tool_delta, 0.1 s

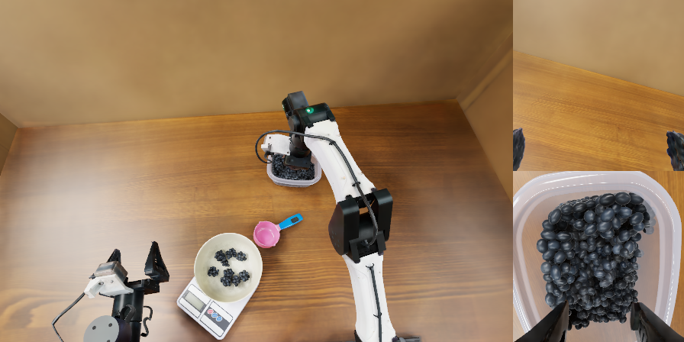R 106 762 437, -3 99 15, 17 -14 98, 36. L -274 670 156, -10 8 99, 96 -25 12, 88. Camera 865, -1 88 47, 100 1 0

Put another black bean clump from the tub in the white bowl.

R493506503499500499501 L500500500500500500500
